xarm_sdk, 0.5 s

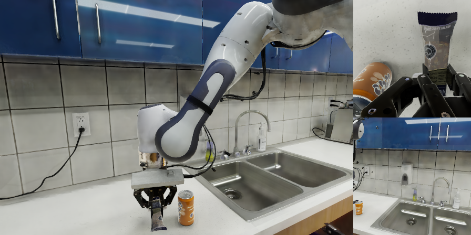R 449 339 76, 2 -1 -100, 24 97 -1, 26. Camera -45 467 450, 92 -38 -13, -39 -92 -3
arm.set_servo_cartesian([448.9, 338.8, 75.8, -179.4, 1.2, 166.0])
arm.set_gripper_position(253)

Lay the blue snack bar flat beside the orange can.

arm.set_servo_cartesian([458.8, 352.5, 18.1, -179.6, 1.0, 166.0])
arm.set_gripper_position(0)
